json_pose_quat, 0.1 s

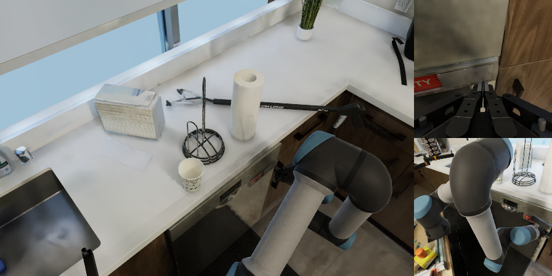R 597 -275 -3, 81 15 -57, 18 -98 0, 1. Camera -66 244 1128, 63 -18 -76, -28 -96 0
{"arm": {"position": [0.597, -0.275, -0.003], "rotation": [0.044, -0.882, -0.079, -0.462], "gripper": 0.001}}

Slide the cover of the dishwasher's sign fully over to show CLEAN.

{"arm": {"position": [0.599, -0.274, -0.004], "rotation": [0.044, -0.884, -0.082, -0.458], "gripper": 0.000}}
